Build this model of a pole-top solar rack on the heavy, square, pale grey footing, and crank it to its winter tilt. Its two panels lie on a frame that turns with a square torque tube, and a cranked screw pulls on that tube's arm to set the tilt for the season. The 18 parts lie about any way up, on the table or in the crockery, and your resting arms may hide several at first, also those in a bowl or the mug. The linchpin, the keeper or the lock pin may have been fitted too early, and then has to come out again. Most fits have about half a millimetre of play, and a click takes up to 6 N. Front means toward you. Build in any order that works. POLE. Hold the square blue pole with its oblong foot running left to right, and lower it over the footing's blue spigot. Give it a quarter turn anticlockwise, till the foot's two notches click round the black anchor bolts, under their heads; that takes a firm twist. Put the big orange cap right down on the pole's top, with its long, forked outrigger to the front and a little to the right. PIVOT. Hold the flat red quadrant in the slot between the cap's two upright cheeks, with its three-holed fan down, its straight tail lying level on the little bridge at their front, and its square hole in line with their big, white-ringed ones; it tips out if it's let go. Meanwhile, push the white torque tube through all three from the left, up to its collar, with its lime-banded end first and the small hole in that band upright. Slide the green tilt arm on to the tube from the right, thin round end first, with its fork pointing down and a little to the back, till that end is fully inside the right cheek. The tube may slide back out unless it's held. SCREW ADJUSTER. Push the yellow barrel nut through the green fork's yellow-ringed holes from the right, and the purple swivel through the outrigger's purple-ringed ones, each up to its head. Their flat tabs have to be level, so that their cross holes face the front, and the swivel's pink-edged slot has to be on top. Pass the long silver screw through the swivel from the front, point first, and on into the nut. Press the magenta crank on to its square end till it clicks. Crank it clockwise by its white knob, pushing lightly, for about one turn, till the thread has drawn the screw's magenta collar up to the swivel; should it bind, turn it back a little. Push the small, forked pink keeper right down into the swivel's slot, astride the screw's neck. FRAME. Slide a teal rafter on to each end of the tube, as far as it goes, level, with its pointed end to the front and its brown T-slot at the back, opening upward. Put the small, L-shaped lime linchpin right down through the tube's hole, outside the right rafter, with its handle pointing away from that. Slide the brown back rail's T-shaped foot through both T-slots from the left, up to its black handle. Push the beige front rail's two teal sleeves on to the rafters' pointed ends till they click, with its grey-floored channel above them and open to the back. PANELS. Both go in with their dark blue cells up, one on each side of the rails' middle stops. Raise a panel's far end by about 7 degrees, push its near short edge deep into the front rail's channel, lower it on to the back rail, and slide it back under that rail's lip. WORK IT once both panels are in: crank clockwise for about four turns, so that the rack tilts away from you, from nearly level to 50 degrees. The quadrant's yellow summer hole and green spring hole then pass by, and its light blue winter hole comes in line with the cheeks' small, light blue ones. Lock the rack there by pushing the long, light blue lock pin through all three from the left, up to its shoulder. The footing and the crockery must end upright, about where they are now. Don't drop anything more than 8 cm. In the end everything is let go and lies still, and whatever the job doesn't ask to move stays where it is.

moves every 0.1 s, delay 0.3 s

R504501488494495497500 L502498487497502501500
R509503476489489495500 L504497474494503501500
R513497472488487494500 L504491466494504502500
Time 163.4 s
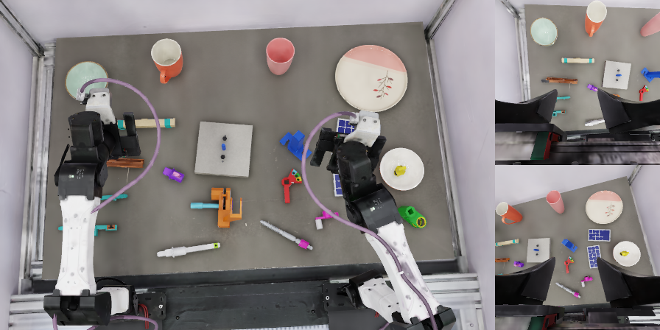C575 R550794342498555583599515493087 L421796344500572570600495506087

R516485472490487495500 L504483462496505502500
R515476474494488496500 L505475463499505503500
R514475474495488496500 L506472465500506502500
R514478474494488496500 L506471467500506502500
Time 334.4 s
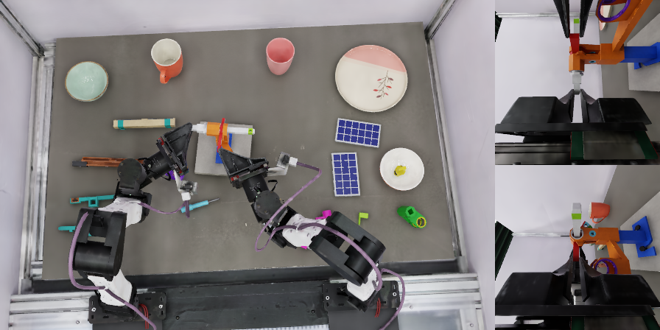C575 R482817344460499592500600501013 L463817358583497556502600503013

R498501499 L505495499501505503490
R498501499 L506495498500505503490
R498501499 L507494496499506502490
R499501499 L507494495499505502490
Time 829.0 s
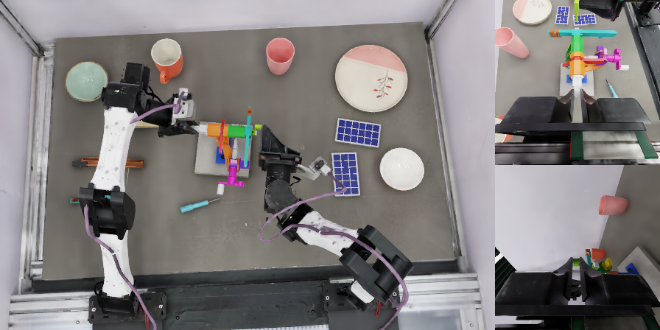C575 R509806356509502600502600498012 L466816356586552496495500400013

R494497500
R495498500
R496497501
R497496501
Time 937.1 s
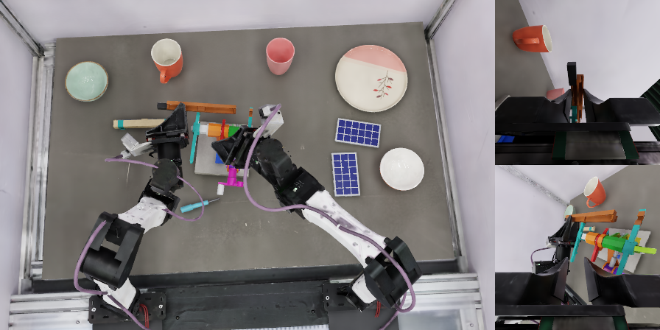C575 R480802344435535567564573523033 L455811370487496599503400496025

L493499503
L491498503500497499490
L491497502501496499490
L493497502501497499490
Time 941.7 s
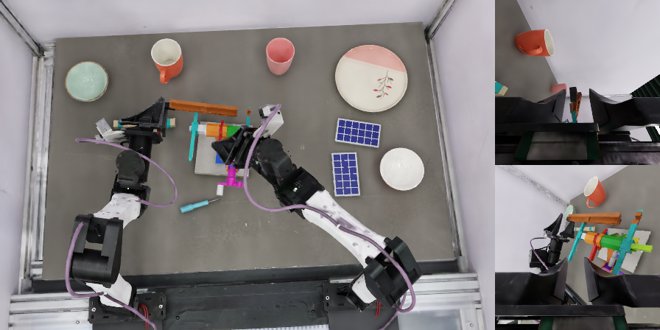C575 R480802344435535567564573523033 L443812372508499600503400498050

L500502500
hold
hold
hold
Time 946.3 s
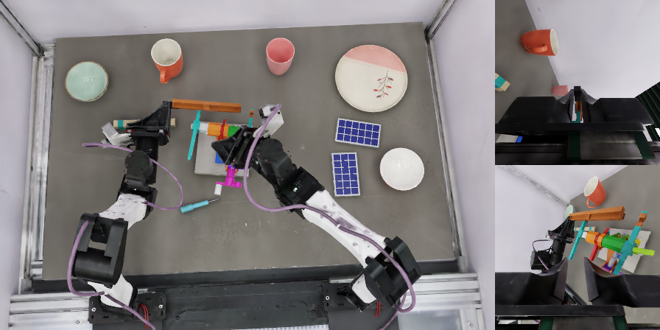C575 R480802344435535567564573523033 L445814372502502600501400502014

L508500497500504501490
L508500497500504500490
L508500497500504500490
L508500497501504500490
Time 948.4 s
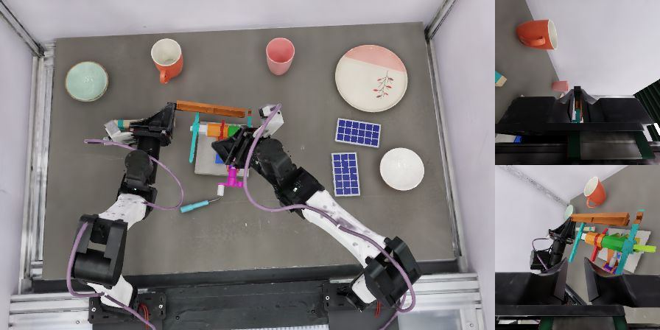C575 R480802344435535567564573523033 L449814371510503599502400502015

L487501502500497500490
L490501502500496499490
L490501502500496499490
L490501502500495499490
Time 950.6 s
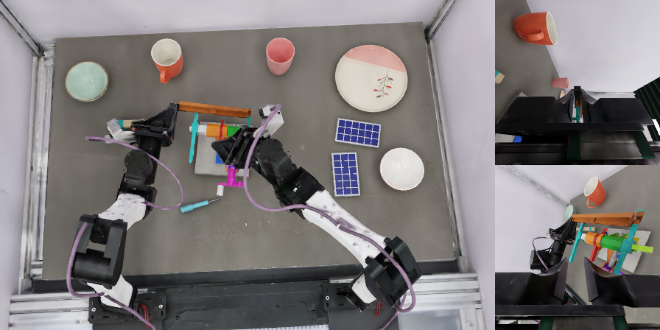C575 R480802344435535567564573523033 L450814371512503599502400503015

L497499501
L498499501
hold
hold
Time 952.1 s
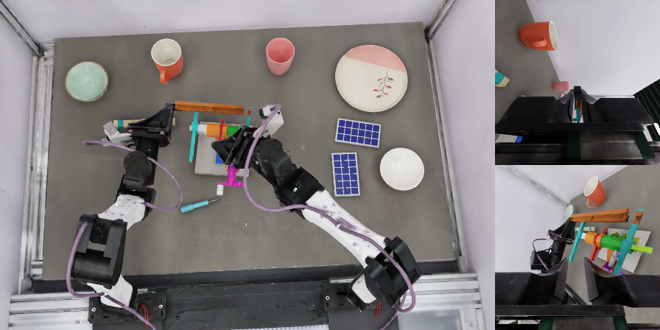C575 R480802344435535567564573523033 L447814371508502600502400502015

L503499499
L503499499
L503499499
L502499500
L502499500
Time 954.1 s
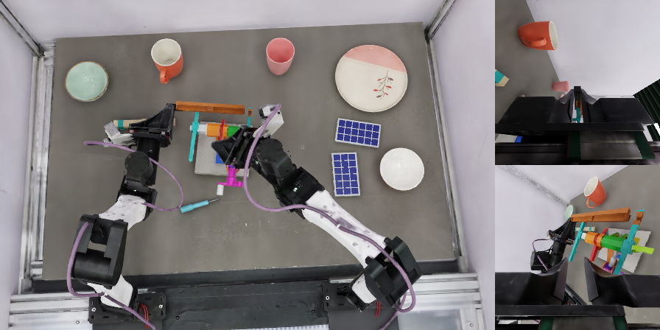C575 R480802344435535567564573523033 L448814371507502600502400502015

L501500502
L499501502
L498502501
L498503501
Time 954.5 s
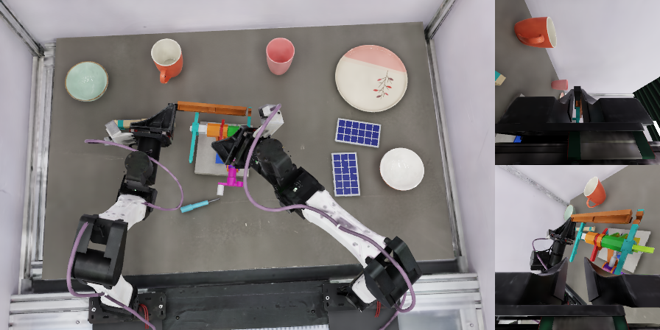C575 R480802344435535567564573523033 L449814371510502600502400501015

L498502501
L498502501
L498502501
L499501500500498501490
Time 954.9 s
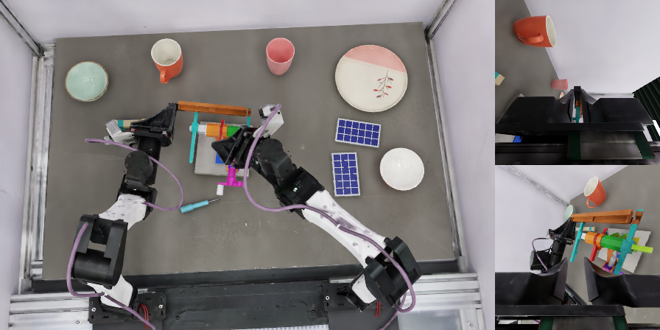C575 R480802344435535567564573523033 L449814371510502599502400502015

hold
L500501499500497501490
L499500499500497501490
hold
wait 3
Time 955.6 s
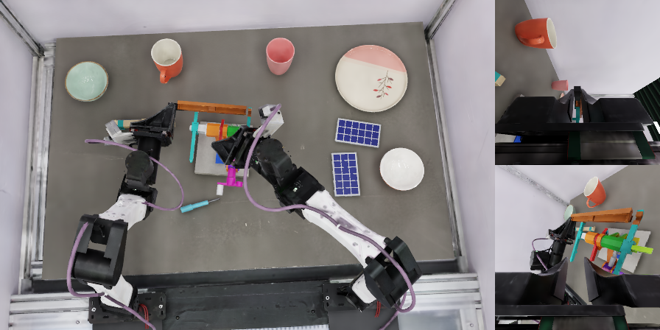C575 R480802344435535567564573523033 L449814371508502600502400502015

L500500499
L501500499500500501490
L501500499
L502500500500501500490
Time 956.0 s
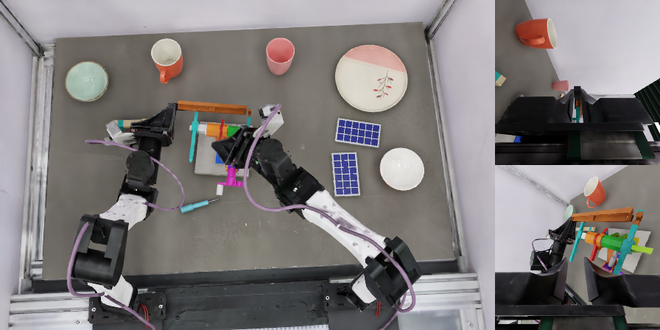C575 R480802344435535567564573523033 L449814371508502600503400502015

hold
hold
hold
hold
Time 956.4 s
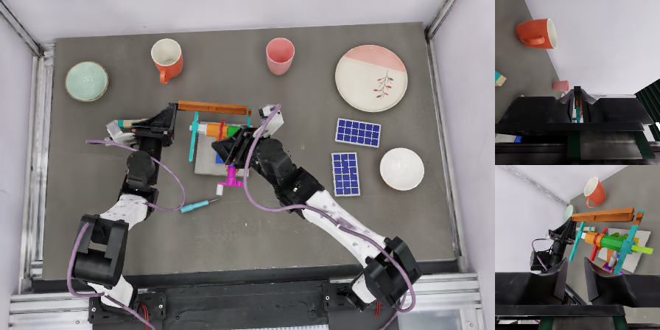C575 R480802344435535567564573523033 L449814371508502600503400502015

hold
hold
L501499499
L501499499
L500500498
L500499497
L500499497
L500499497
L500500498
L500499498
L500500498
L500500498
L499500498
L499500498
L499500498
L499500498
L499500498
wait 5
L500499500
L501499499
L502500499
L503500499
L505500499
L506500499
L507500499
L507500499
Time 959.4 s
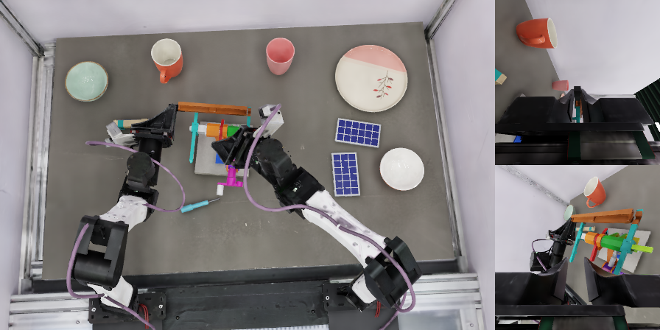C575 R480802344435535567564573523033 L449814370507502600503400502015

L508500499
L508500499
L507500499
L507500500
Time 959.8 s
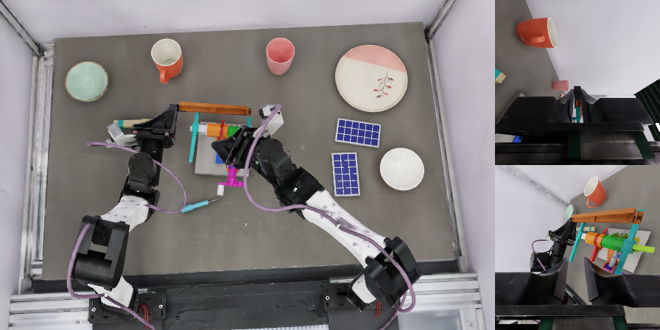C575 R480802344435535567564573523033 L450814370507502600503400502015

L506500500
L506500500
L506500500
L506500500
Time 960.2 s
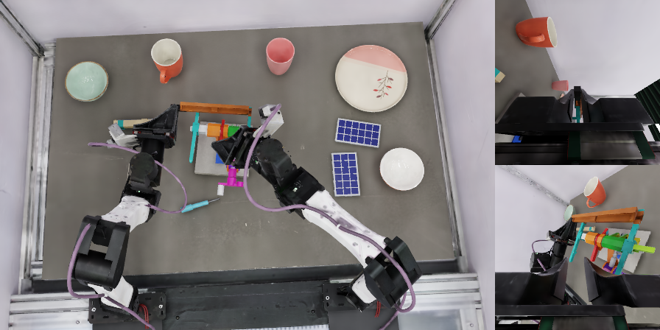C575 R480802344435535567564573523033 L450814370506502600503400502015

L505500500
L504500500
L504500500
L503500500
L503500500
L503500500
L503500500
L503500500
L502500501
L502500501
L502500501
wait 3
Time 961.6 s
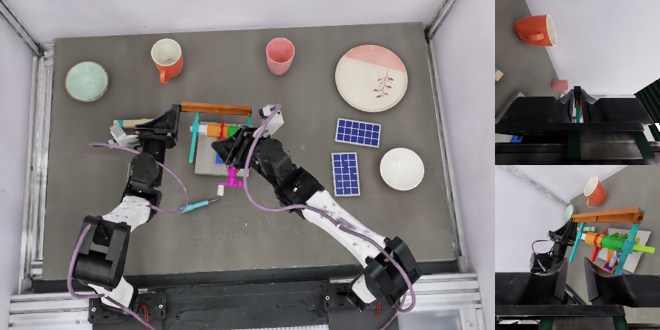C575 R480802344435535567564573523033 L451814370507502600503400502015

hold
hold
hold
L499502500
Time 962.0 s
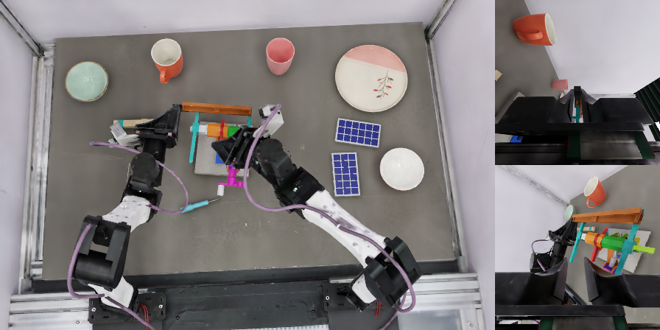C575 R480802344435535567564573523033 L452813370508502600503400501015

L499502500
L502502500
L505502499
L508502499
L510503499
L510503499
L510503499
L506503499
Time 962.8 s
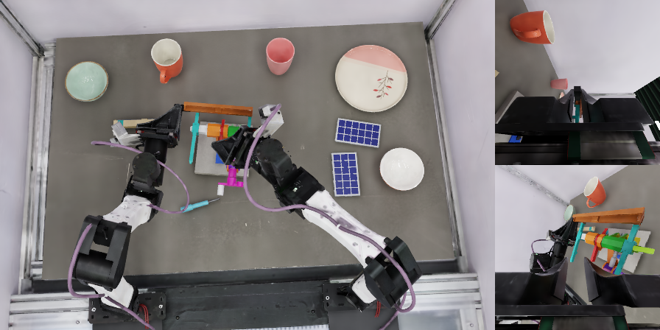C575 R480802344435535567564573523033 L454813370508501600503400501015

L505503499
L505503498499500500490
L506504498
L507504498
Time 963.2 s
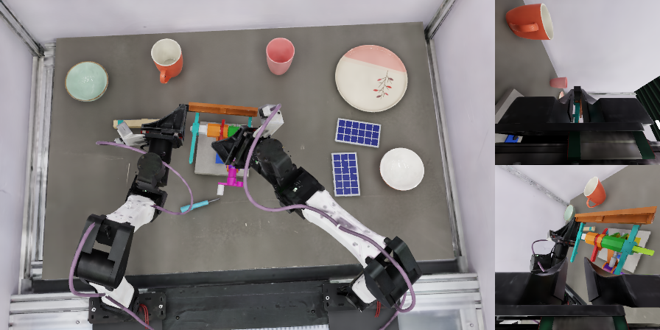C575 R480802344435535567564573523033 L456813370509501600503400501015

L506504498
L505504498
L505504498
L505504498
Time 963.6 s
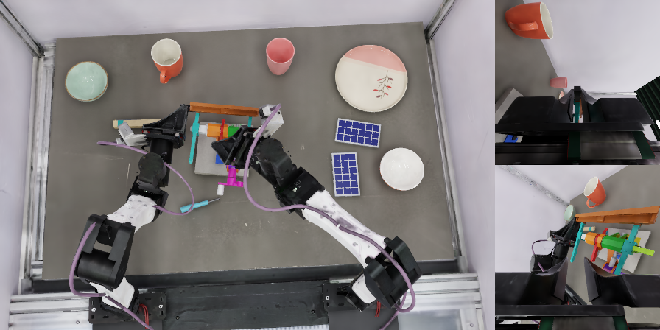C575 R480802344435535567564573523033 L457813370508501600503400501015

L505504498
L504504498
L504503498
L504503498
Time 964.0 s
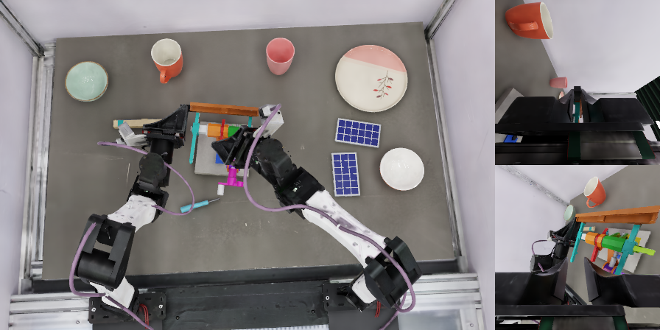C575 R480802344435535567564573523033 L457813370508501600503400501015

L504503498
L504503499
L504503499
L504503499
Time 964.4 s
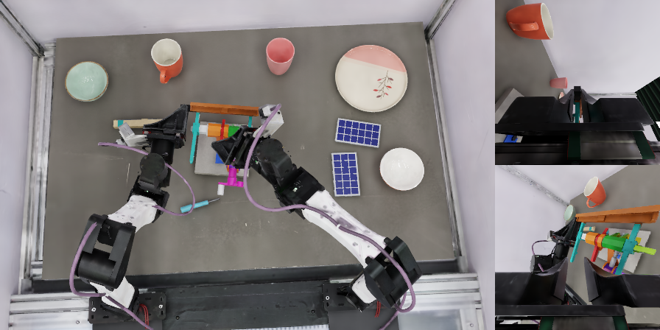C575 R480802344435535567564573523033 L457813370507501600503400501015

L503503499
L503503499
L503502499
L503502499
L503502499
L503502499
L503502499
L503502499
L504502498
L504502498499502500490
L505502498
L506502497499503500490
L504502498
L503502499499502501490
L501502499
L500502500499501500490
L500502500
L500502500
L500502500
L500502500
L500502500
hold
L500502500
L500502500
hold
L500502500
L500502500
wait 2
L500502500499501501527
L500502500499501501527
L500502500499500501524
L492498502
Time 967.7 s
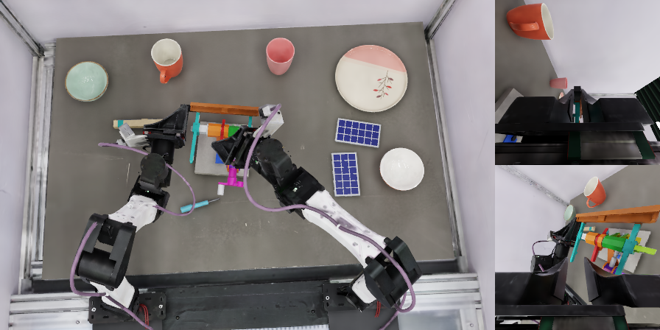C575 R480802344435535567564573523033 L457813370507501600503400501015

L492497502
L492497502
L492497502
L492497502
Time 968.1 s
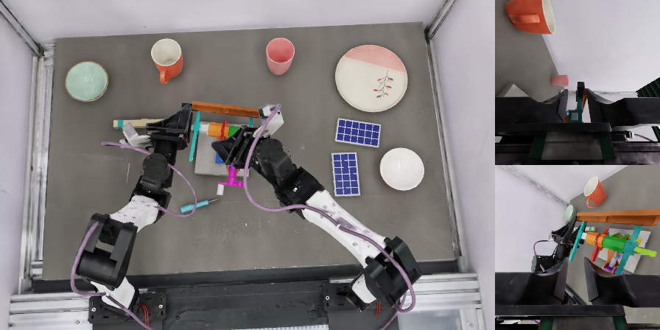C575 R480802344435535567564573523033 L459815369510503599503400503040

L493497502
L493497502
L493497502
L494497502
L495497501
L497497501
L497497501
L497497501
L497497501
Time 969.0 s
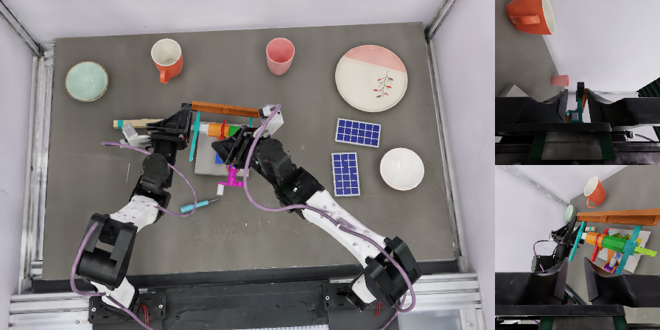C575 R480802344435535567564573523033 L459815369510503599504400503040

L497497501
L497497500
L498497500
L498497500
L498497500
L498498501
L498499501
L498499501
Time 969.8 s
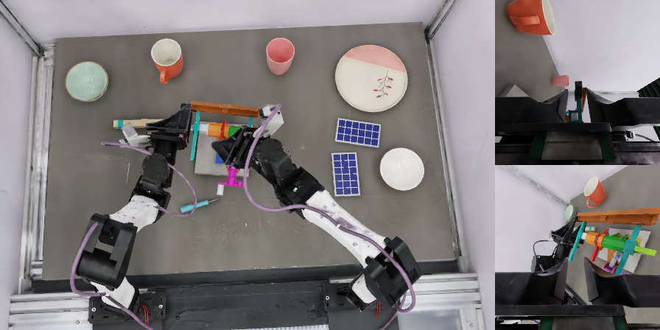C575 R480802344435535567564573523033 L459814369510503599504400503040

L498499501
hold
R502503497496501501500 L493497487501504503500
R504505494493501501500 L488495473502508506500
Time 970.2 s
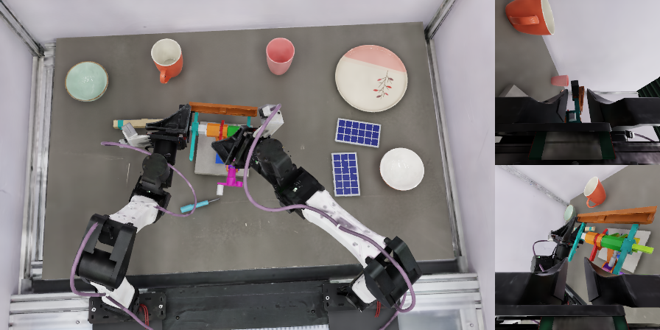C575 R480802344435535567564573523033 L459814369510503600504400502040

R504505494493501500500 L487497473502508507500
R506505493492501500500 L493496479504512511500
R507502493492500501500 L502499489506516515500
R508499492492500502500 L503507492506518518500
R509496492492501502500 L502508493507518519500
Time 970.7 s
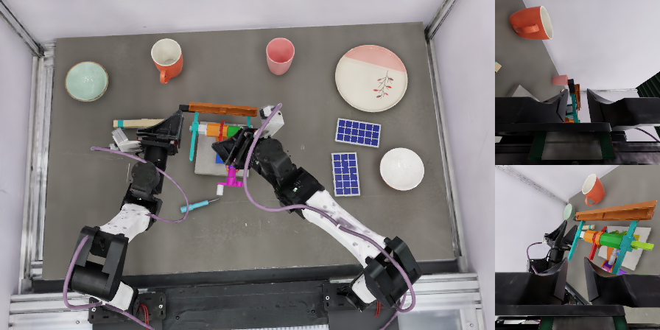C575 R481803343436538566564574519033 L454810364512499599509400498040

R509494491492501503500 L503508494508519519500
R508493490492501503500 L503510495508519519500
R508492491492501503500 L503512497508520519506
R508493491492501503500 L503513500508520519506
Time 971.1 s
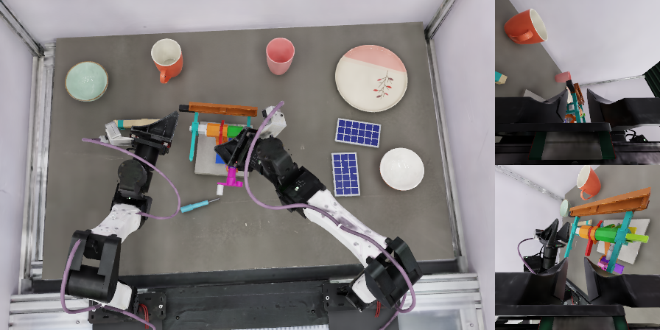C575 R482805342436543564564576513033 L451810363525498597524403492040

R508493492492501503500 L503511501508520519507
R508491492492501503500 L502509501509520519500
R508490492492501503500 L501511500508519519500
R508489491493501503500 L500515500507519519500
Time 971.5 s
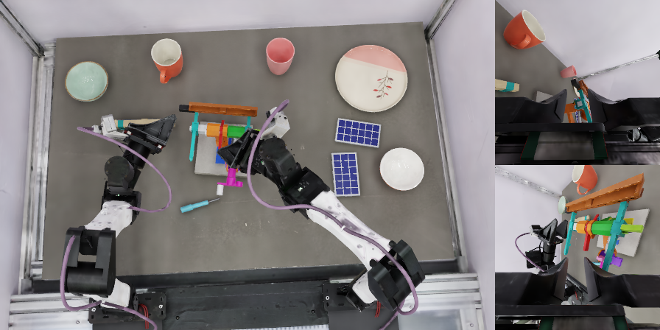C575 R484806340436547561563577507033 L449812363537498593536408483046

R507488492493500504500 L500520500505519519500
R507487492493500504500 L499523499504519519500
R507488492493501504500 L498524499503519518500
R507488492493501503500 L498524499502518518500
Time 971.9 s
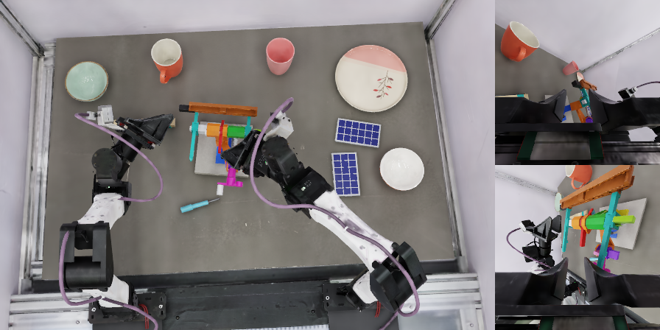C575 R486807338436551558562578499033 L447811364552496585550420467048

R506487491493501503500 L498525499502518518500
R507487491493501504500 L497526498502518517500
R507488492493501504500 L496528497501518517500
R507488491493501504500 L495530497501518517500
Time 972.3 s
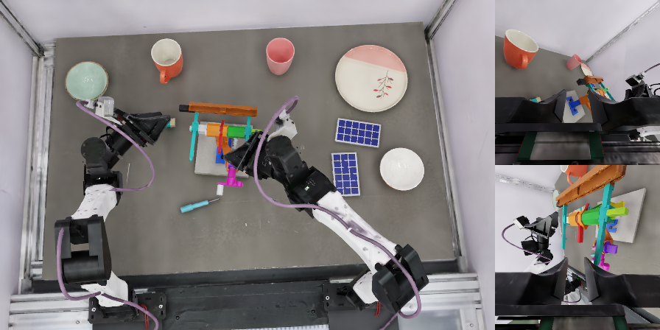C575 R488807336436554555561579493033 L445813365562500578557431456048

R507490491493501503500 L495529497501518516500
R507490491492500503500 L496528496501518516500
R507490491492500503500 L496528495500517515500
R507489492492501503500 L496527494499516514500
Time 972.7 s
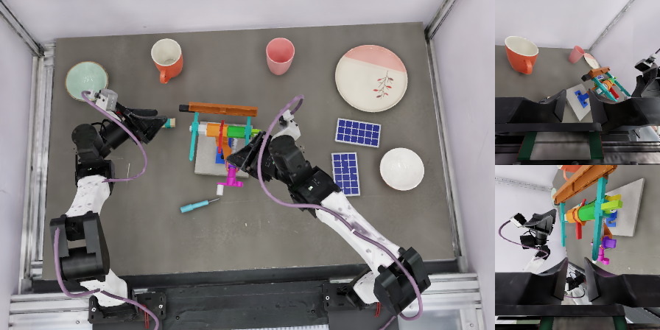C575 R489807334436557551559579486033 L442815366572508569561446442048

R507489491493501503500 L496526494499516512500
R506488490493501503500 L496526494498515511500
R507488490493501504500 L496526493498514510500
R507488491492501504500 L497525491497514509500
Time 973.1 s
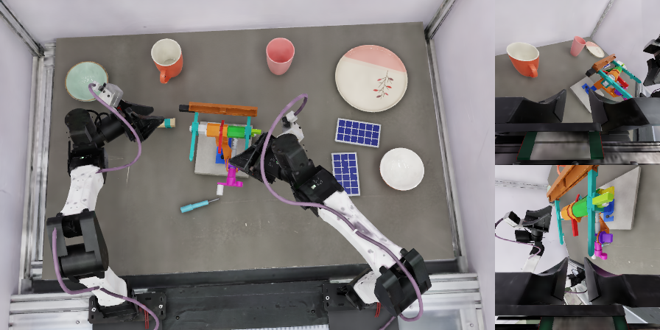C575 R491807333436560548559579480033 L440816367577516561562459433048

R507489491492500503500 L498524490497513508500
R506490490492500503500 L498523490497513508500
R506491490492500503500 L498523489497513507500
R506491490492500503500 L498522489497513507500
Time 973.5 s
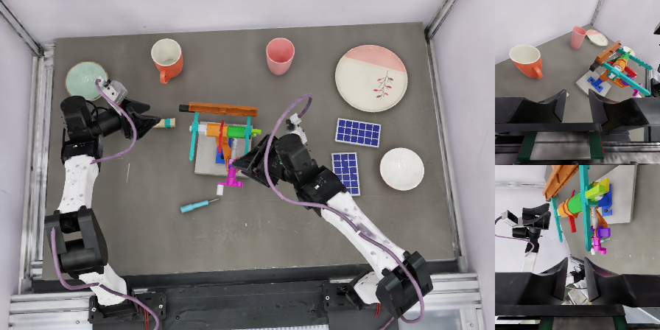C575 R493807331436563544557578472033 L437818368580525554559473424048

R507490490492501503500 L498521489497514507500
R507490490492501503500 L499521488496514507500
R506489489492501503500 L499521488496514507500
R506489489492500504500 L498522486496513508500
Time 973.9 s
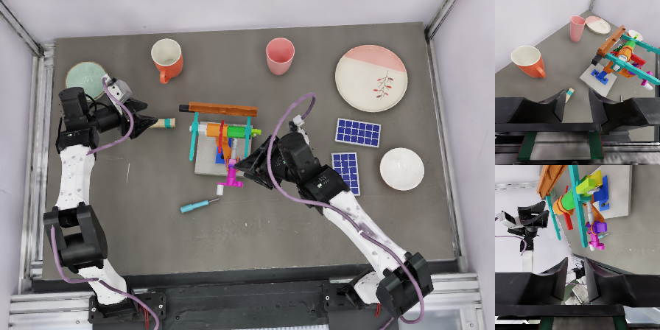C575 R494807329435565540556576466033 L436819369582533548555483418048

R506489490492500504500 L498523486496514509500
R507489490492500503500 L499524487497514511500
R507490489492501503500 L498524488497515512500
R506490489492500503500 L497526487497516513500
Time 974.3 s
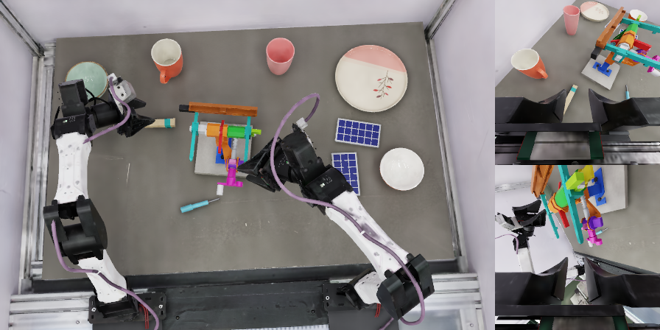C575 R496807327435567536554574460033 L434820369582540540546494411048

R507490488492500503500 L497525488497516514500
R507491489492500503500 L497525489497516514500
R507491489491501503500 L498525488497516514500
R506490488491501504500 L498525489497516514500
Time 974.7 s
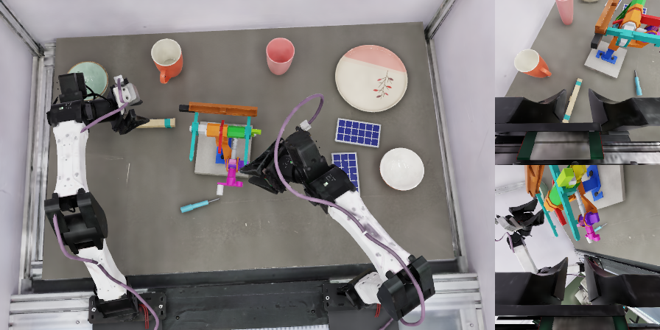C575 R498807326434568532552572454033 L430822370579551533535507407048

R507491488491500504500 L500526490498517514500
R507491488491500503500 L501525492499517514500
R508492487491500503500 L496531499500515512500
R508493486491500503500 L491536504500512510500
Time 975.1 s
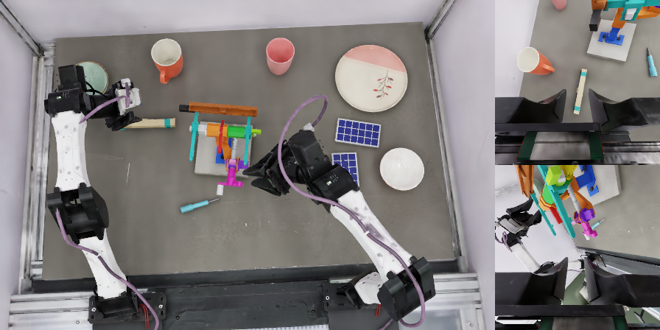C575 R499807324433569528550569448033 L426824372573562528520519404048

R506492487493500503500 L493534502498508506500
R507493486494499502500 L497539499495504501500
R508495486494499502500 L501537497494502498500
R509497486494499501500 L502538497493500496500
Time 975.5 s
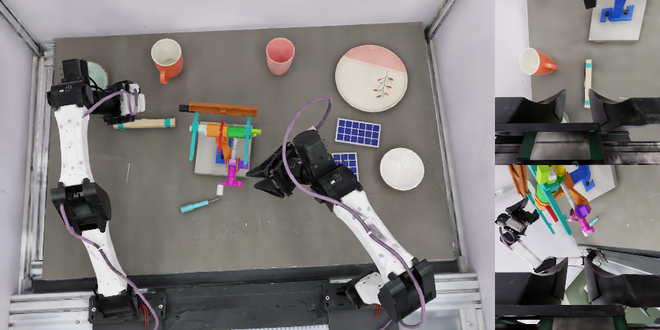C575 R501806323433570524549567444033 L423828376567570525505529404048

R509498487495500501500 L502537498493500496500
R508500487495500500500 L502535495492499495500
R508502487495499500500 L503534491490499495500
R508504487495499500500 L504534487489499495500
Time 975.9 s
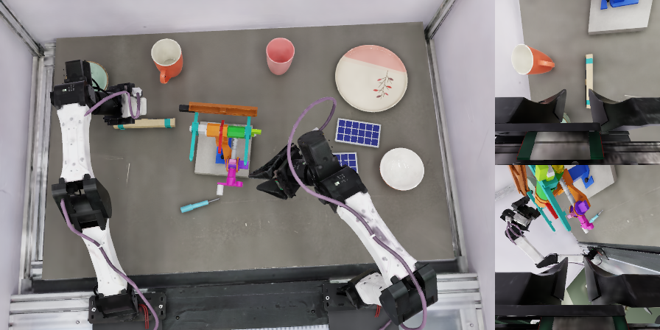C575 R502804321432569523547567442033 L423833377566571524503530405048

R508506488495500500500 L504531486489499495500
R507506487495500500500 L504531485489499495500
R507505488496500500500 L504528485489499495500
R506504489496499500500 L504526486489499495500
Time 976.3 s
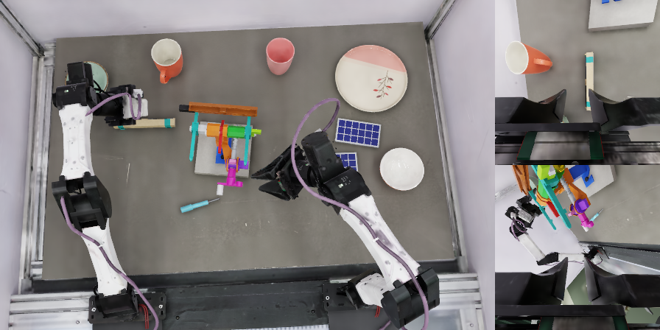C575 R504803321431569524547567442033 L422837377566571524503529404048

R505504490496499500500 L504522488490499495500
R504505491496499499500 L504521488490499495500
R504505491496499499500 L504521488490499495500
R504505491495499499500 L504521488490499495500
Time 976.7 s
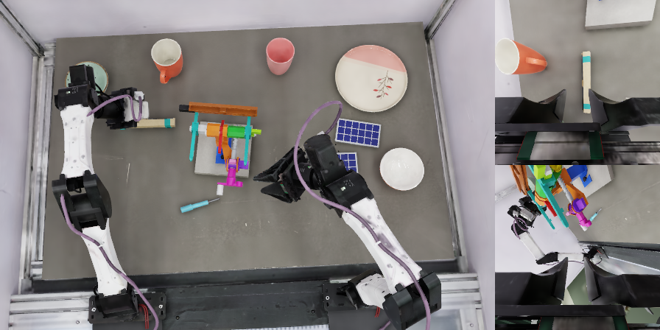C575 R505803320431568524546567442033 L423839376566571522503527404048

R503505491496499499500 L504521488490499495500
R503504492496499500500 L504521488490499495500
R502503494 L504519489491499495500
R501501496 L504513490493499496500
L505504493496499496500
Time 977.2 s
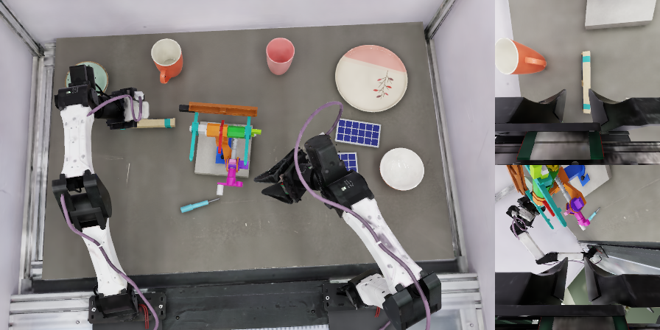C575 R506804318432569522547565440033 L423841376566572521504525403048

L504497496498500497500
L504495498
L502494500
L501495502
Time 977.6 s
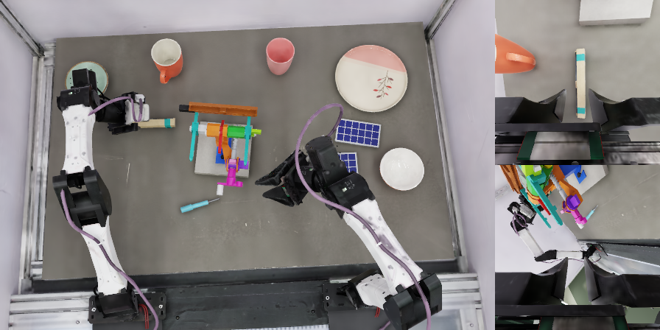C575 R506805317431570521547564439033 L423846373568571517504520402048

L500495502
L499496503
L499496503
L499496503
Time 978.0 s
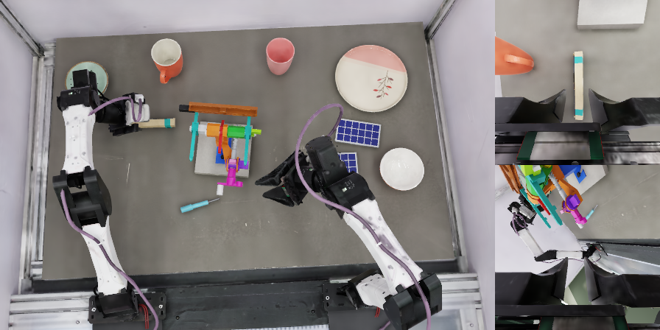C575 R506805317431570521547564439033 L424846372569570516505518402048

L499496503
L499497502
hold
hold
hold
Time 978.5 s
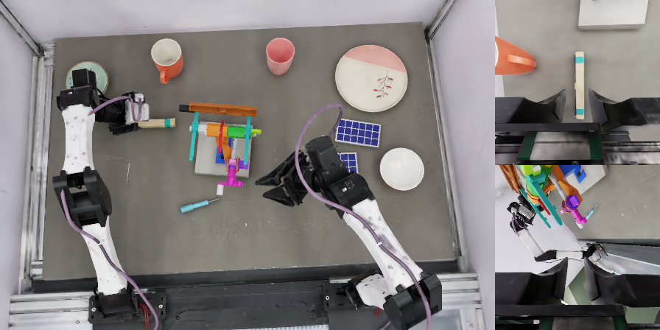C575 R506805317431570521547564439033 L424845373569570517505519402048

hold
L502502498498500500500
L505504496495500500500
L505506497494500500500
L506509498493500500500
L506514497492501500500
L506516495491501500500
